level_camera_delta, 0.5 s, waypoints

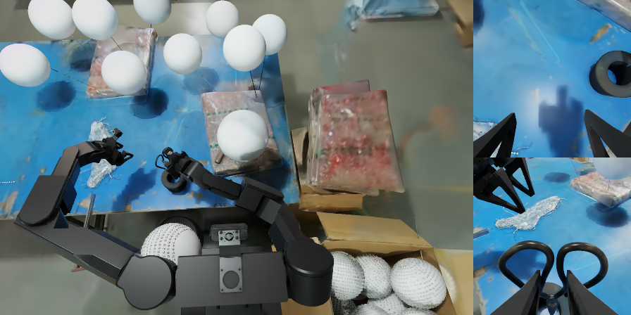R -300 969 472, -77 40 50, 54 0 84, 26. L -484 985 519, 39 81 44, 75 0 -66, 67. Camera 1209, -1 90 44, 100 1 0

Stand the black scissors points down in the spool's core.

R487487496502499501474 L501500500500500500501
